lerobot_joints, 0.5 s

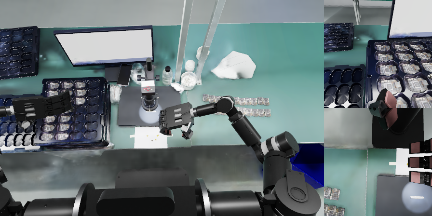R joints 147 -70 -141 -68 105 69 -62, 373 -166 222, -79 30 -54, 62 45 -65, 74, tips -31 89 163, -11 167 191, -17 191 168, -15 210 139. L joints 42 48 88 53 79 107 121, 533 561 241, -23 -28 -93, -82 57 3, 117, tips -31 -93 163, 59 -217 210, 49 -244 186, 47 -261 153. Camera 60 -48 1466, 34 -2 -94, -4 -100 1
{"right_j1.pos": 147.2, "right_j2.pos": -69.8, "right_j3.pos": -140.8, "right_j4.pos": -68.3, "right_j5.pos": 105.0, "right_j6.pos": 68.7, "right_j7.pos": -61.9, "right_grip.pos": 64, "right_thumb_x.pos": -30.8, "right_thumb_y.pos": 89.2, "right_thumb_z.pos": 162.7, "right_index_x.pos": -11.5, "right_index_y.pos": 166.8, "right_index_z.pos": 191.2, "right_middle_x.pos": -16.8, "right_middle_y.pos": 191.2, "right_middle_z.pos": 167.8, "right_ring_x.pos": -14.8, "right_ring_y.pos": 210.2, "right_ring_z.pos": 139.2, "left_j1.pos": 41.8, "left_j2.pos": 48.2, "left_j3.pos": 88.4, "left_j4.pos": 53.1, "left_j5.pos": 78.7, "left_j6.pos": 106.6, "left_j7.pos": 121.4, "left_grip.pos": 96, "left_thumb_x.pos": -31.4, "left_thumb_y.pos": -92.5, "left_thumb_z.pos": 163.4, "left_index_x.pos": 59.4, "left_index_y.pos": -216.8, "left_index_z.pos": 210.0, "left_middle_x.pos": 49.4, "left_middle_y.pos": -243.6, "left_middle_z.pos": 185.7, "left_ring_x.pos": 47.3, "left_ring_y.pos": -261.3, "left_ring_z.pos": 153.1}

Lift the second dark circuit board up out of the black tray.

{"right_j1.pos": 147.2, "right_j2.pos": -69.8, "right_j3.pos": -140.8, "right_j4.pos": -68.3, "right_j5.pos": 105.0, "right_j6.pos": 68.7, "right_j7.pos": -61.9, "right_grip.pos": 64, "right_thumb_x.pos": -31.0, "right_thumb_y.pos": 89.0, "right_thumb_z.pos": 163.0, "right_index_x.pos": -11.0, "right_index_y.pos": 167.2, "right_index_z.pos": 191.5, "right_middle_x.pos": -17.1, "right_middle_y.pos": 190.9, "right_middle_z.pos": 167.5, "right_ring_x.pos": -14.4, "right_ring_y.pos": 210.7, "right_ring_z.pos": 139.5, "left_j1.pos": 40.5, "left_j2.pos": 47.3, "left_j3.pos": 88.5, "left_j4.pos": 52.0, "left_j5.pos": 78.5, "left_j6.pos": 107.8, "left_j7.pos": 121.3, "left_grip.pos": 96, "left_thumb_x.pos": -31.3, "left_thumb_y.pos": -92.6, "left_thumb_z.pos": 163.3, "left_index_x.pos": 56.7, "left_index_y.pos": -217.1, "left_index_z.pos": 210.6, "left_middle_x.pos": 49.4, "left_middle_y.pos": -243.6, "left_middle_z.pos": 185.7, "left_ring_x.pos": 47.3, "left_ring_y.pos": -261.3, "left_ring_z.pos": 153.1}
